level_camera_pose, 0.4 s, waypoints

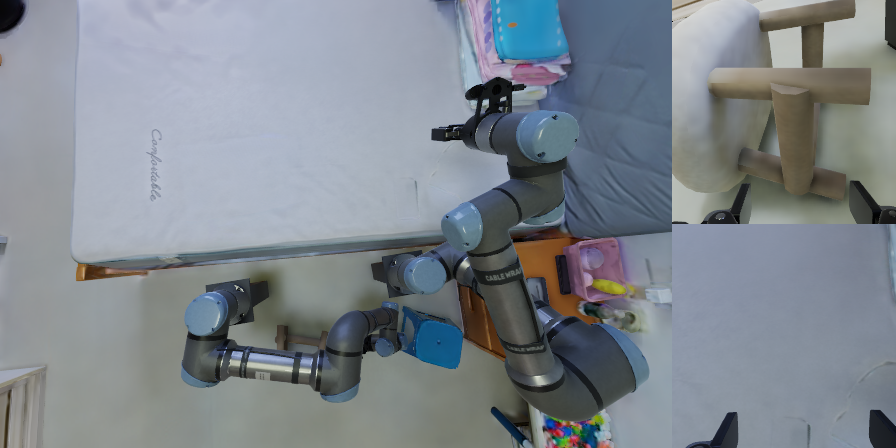R 327 657 337, -6 88 47, 99 -1 14, 88. L 97 1449 -407, -85 50 -18, -5 26 97, 70. Camera 1598, 4 99 14, 100 -4 0
R582664334494588547599499514088 L524862148415550482495526597070

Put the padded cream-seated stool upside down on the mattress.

L505874144416552484496524597070
